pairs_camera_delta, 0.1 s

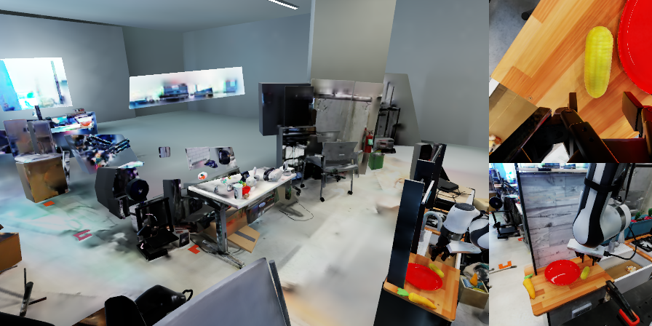R 1005 498 1342, 0 87 49, -100 0 0, 49. Camera 992, 0 -94 -33

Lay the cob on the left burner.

position x=+3 y=+0 z=-2 rotation rx=-0.2 ry=+0.0 rz=-0.2 grip=+1
